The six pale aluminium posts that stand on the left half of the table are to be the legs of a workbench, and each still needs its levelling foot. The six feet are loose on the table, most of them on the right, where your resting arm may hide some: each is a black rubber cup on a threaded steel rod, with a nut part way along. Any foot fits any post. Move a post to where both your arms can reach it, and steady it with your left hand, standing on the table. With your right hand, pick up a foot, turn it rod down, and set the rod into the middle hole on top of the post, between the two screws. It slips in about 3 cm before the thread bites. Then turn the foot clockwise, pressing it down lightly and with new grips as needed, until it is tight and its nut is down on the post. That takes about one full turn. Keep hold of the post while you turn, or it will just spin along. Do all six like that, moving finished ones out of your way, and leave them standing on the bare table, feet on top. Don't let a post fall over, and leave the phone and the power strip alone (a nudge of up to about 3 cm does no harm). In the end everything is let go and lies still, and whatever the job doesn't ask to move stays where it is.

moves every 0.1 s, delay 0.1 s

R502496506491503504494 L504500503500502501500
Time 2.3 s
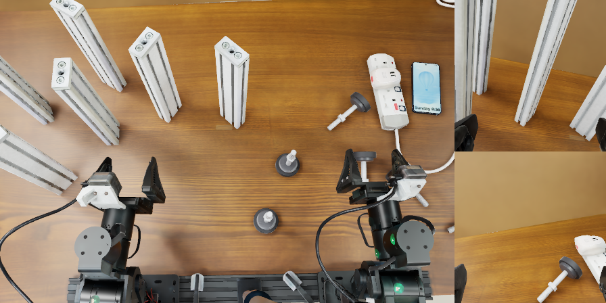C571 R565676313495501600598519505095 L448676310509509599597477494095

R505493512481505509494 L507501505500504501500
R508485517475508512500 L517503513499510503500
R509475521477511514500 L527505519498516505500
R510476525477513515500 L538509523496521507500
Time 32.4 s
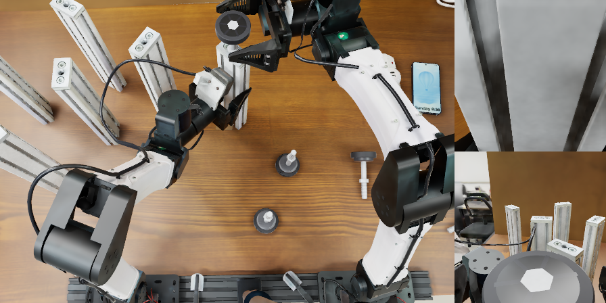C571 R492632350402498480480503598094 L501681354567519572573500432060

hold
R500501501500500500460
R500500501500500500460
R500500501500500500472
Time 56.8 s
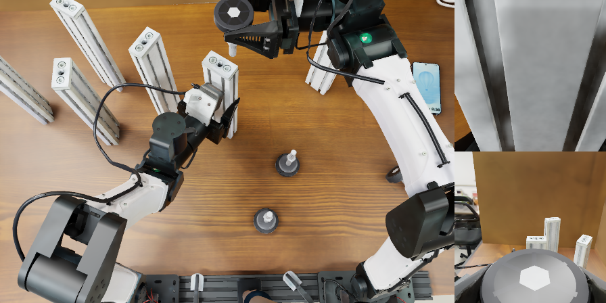C571 R492617344400499490490501600057 L494681348556520581582502443060

R487515503500496500490
R494507502
R498507500
R499513501
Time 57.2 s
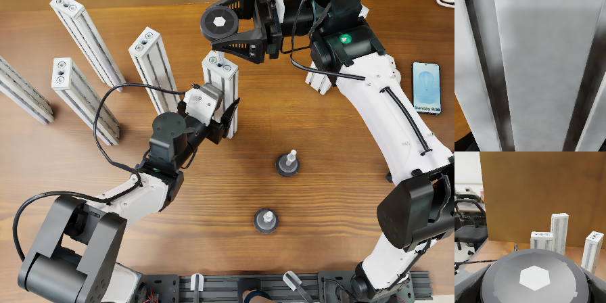C571 R487622345401499486486501599057 L494681348556520581582502443060

R500510501
R500504500
hold
hold
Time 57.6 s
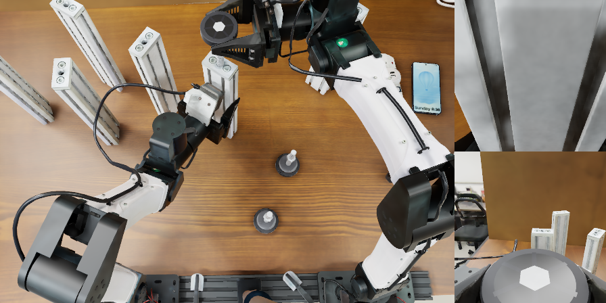C571 R487625345401499485485501599057 L494681348556520581582502443060

hold
R500503501
R500506501
R500508501
R501509501498500499490
R501507501
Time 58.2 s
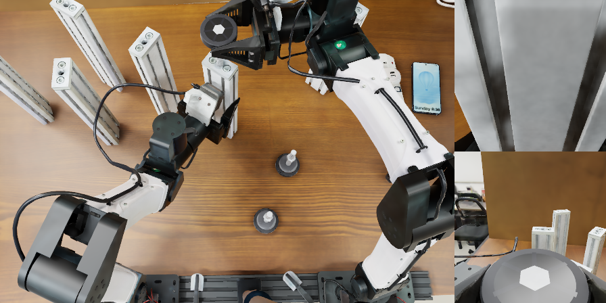C571 R487627345401499485485501599057 L495681348556520581582501443060

R501507501
R501509501498500499490
R501509501
R501509501
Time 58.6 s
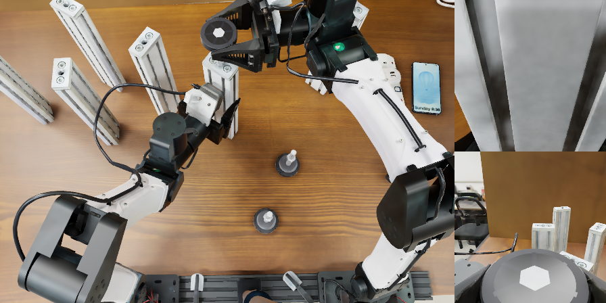C571 R487629345401499485485502599057 L495681348556519580582501443060

R501510501
R501510501
R501510501
R501511501
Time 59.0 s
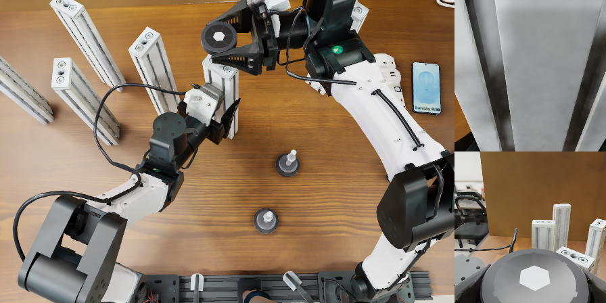C571 R487631345401500485485502599057 L495681348556519580582501443060

R501510501
R501513501497501500490
R501516502496501499490
R500500500500500500490
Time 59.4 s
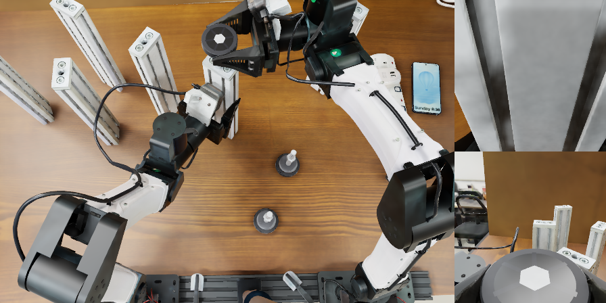C571 R487631344401498485485499599057 L495681348556519580582501442060

R500500500
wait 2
R500504506498508500490
R499507512496515499490
R500507514496525499490
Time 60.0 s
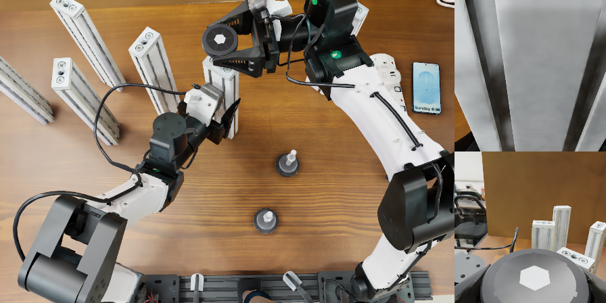C571 R487631344401498487487499599057 L495681348556519580582501442060

R501507517496533499490
R504507519496540500490
R506507519497543500490
R509507520497546500490
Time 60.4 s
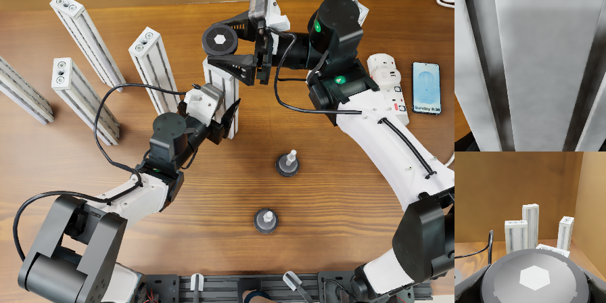C571 R488631345401498517517499599057 L495681347556519580582501442060

R512507520497547500490
R514507518497548500490
R517507517497549500490
R519507515497549500490
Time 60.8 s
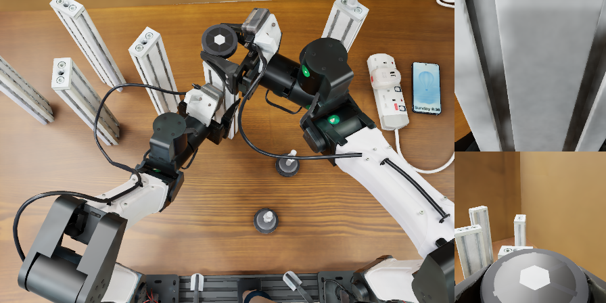C571 R489631347420498560560499580057 L495681347556519580582501442060

R520507513497549500490
R522507510497548500490
R523507507497548500490
R522506505498548500490
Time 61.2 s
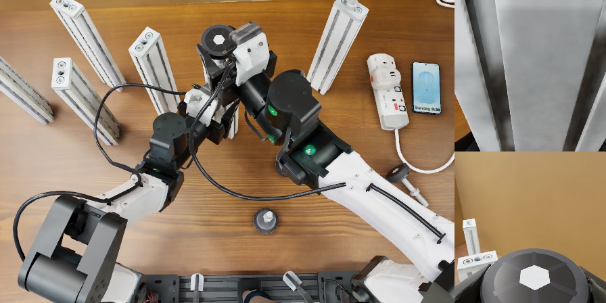C571 R490631348448498586586500552057 L495681347557519580581501442060

R520506504498548500490
R519506503498548500490 L498500501
R519505500498548500490
R516505498499546500490
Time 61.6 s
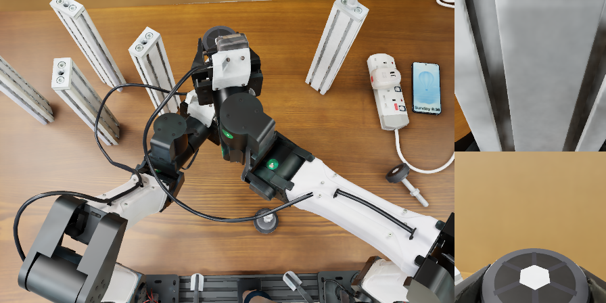C571 R492632348494498600600500506057 L496681347557519580581501442060

R514505496499545500490
R511505496499540500490
R508505496499536500490
R506505496499527500490
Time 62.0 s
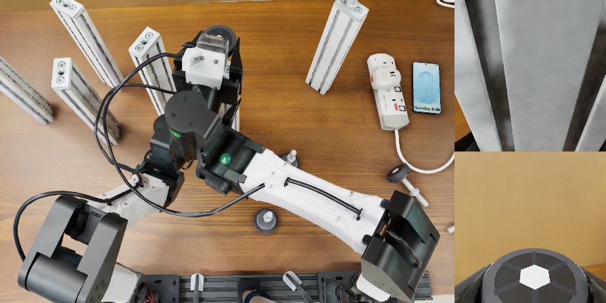C571 R493632348532498595595500468057 L495681347556519580582500443060

R504505497499520500490
R503505497499513500538
R502505497499509500538
R502502498500506500522
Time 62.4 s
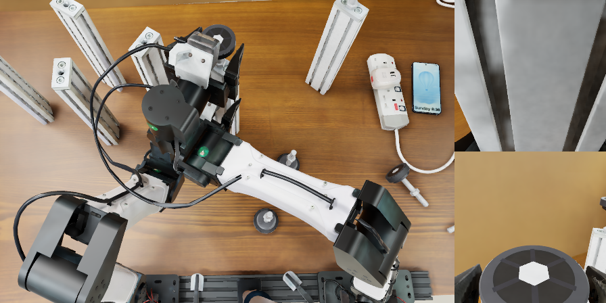C571 R494634347544499590590498455093 L495681347556519580582500443060

R502497498501504501500
R501496499501503501500
hold
R493500503499494500500
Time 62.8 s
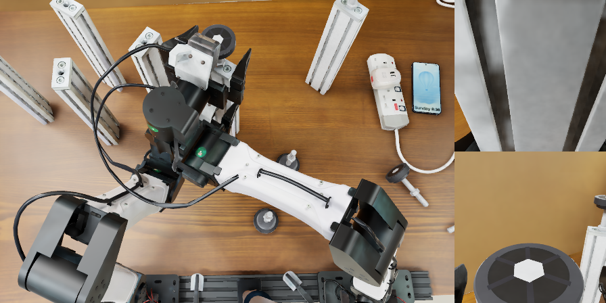C571 R494633347546498589589499454094 L495681347556519580582500443060

R487497506500485501500
R484492505503472508500
R484488502504462510500
R488486497503455509500
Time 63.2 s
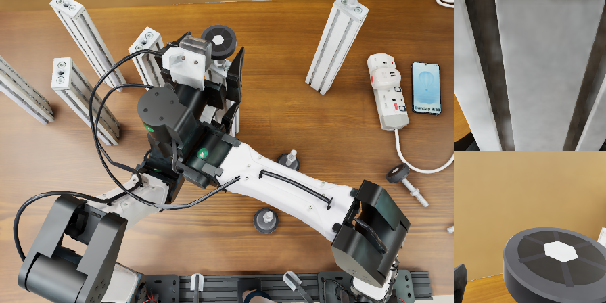C571 R490636348529500596595492471094 L495681347557519580582500442060

R487485496502450508500
R487487495501447507500
R483490492501445506500
R481493486500443506500
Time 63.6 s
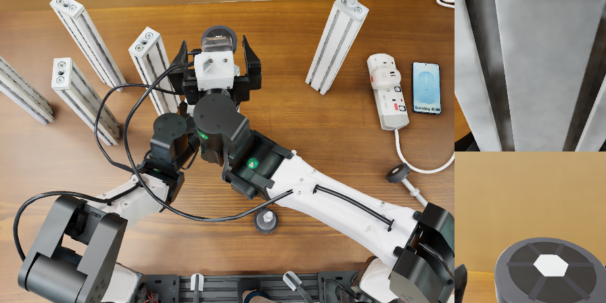C571 R490634348489501599599495511094 L495681347557519580581501442060

R480495482500442505500
R482495478500442504500
R483496473500442503500
R485497470500441503500
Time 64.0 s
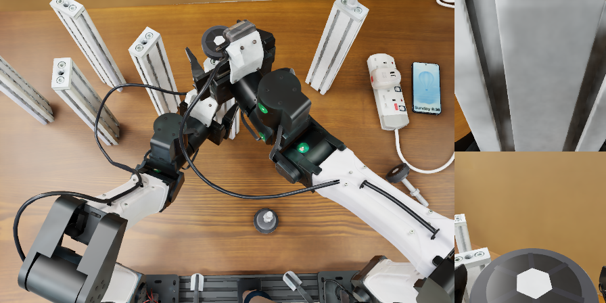C571 R489633350444502583583499556094 L495681347557519580581501442060

R489498467499441503500
R491498468499442502500
R492495470500442502500
R495492472501444503500
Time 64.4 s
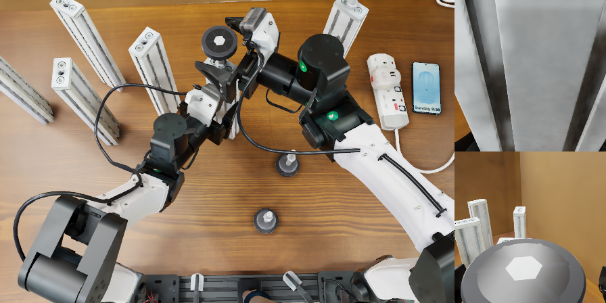C571 R487635348408502539539502592094 L495681347557519580581501442060

R500492473501445503500
R502493477501451502500
R505494481500457501500
R506494484501468501500
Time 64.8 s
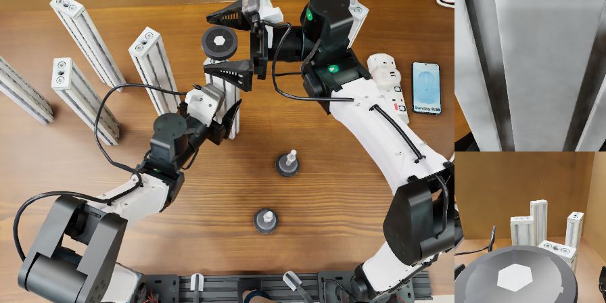C571 R485634347400500499499504600094 L495681347557519580581501442060

R507493487503477502500
R508494489504485502500
R508495492503491502500
R507496495503495501500
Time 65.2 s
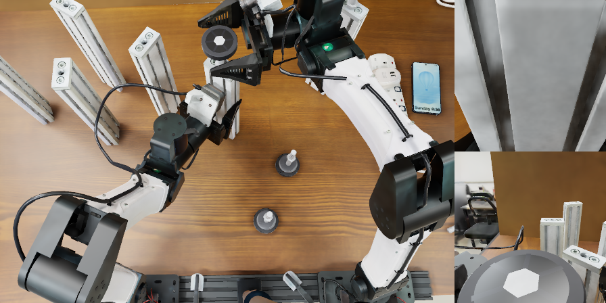C571 R485633344403499477477505597094 L495681347557519580581501442060

R507497498502497501500
R506497500503498501500
R506497500503498501500
R505498501
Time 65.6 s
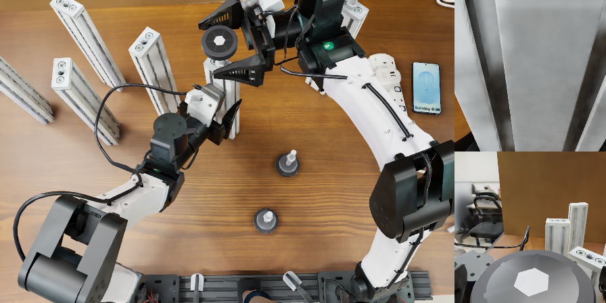C571 R486632343403499474474503597094 L495681347557519580581501442060

R503499500
hold
hold
hold
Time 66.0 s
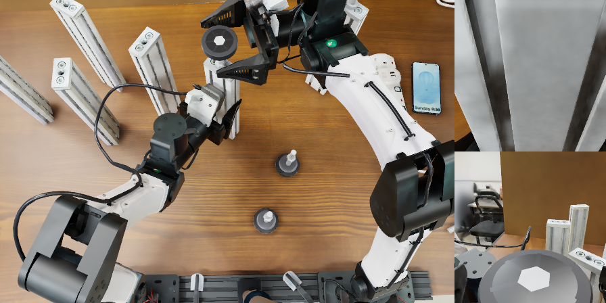C571 R487632343404499473473502596094 L495681347557519580581501442060

hold
R500501501499501500460
R500501501499501500460
R500501500499501500472
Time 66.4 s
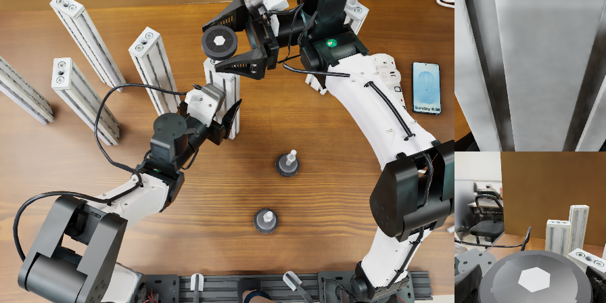C571 R487632343404499473473500596057 L495681347557519580581501442060

R500502500498501499488
R500502500498501499488
R500502500499501500488
R498503506500509500490
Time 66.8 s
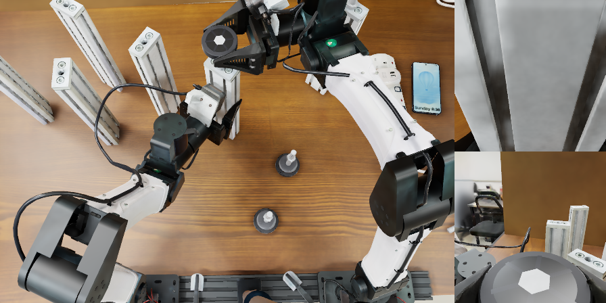C571 R487632343404499473473501596057 L496681347557519580581501442060

R497506512499517500490
R498506517498529499490
R499506521497539499490
R502506523497548499490
